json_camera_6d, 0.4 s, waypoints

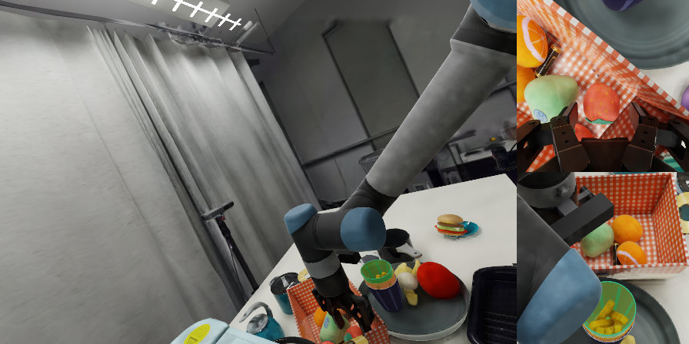R 218 357 513, 43 90 5, 57 -23 -79, 60. Camera 517, -43 -90 -6
{"arm": {"position": [0.218, 0.357, 0.513], "rotation": [0.696, -0.374, 0.613, 0.572, -0.229, -0.788], "gripper": 0.060}}

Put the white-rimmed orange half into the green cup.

{"arm": {"position": [0.192, 0.300, 0.570], "rotation": [0.752, -0.395, 0.527, 0.495, -0.190, -0.848], "gripper": 0.060}}
